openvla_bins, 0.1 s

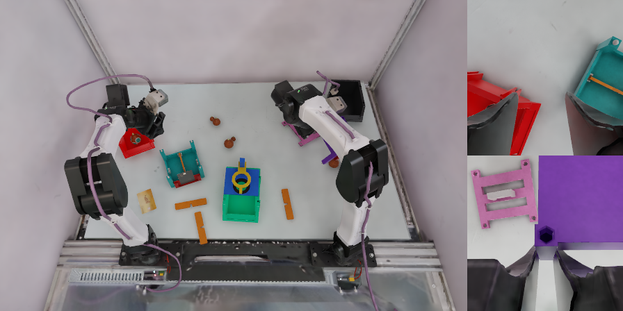R 256 -86 947, 61 6 79, 38 85 -36, 14. L -274 -106 1010, 45 -14 88, 72 64 -26, 49. Camera 968, -3 -50 -87

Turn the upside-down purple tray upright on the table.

116 123 123 125 106 135 0 148 128 123 141 141 134 134
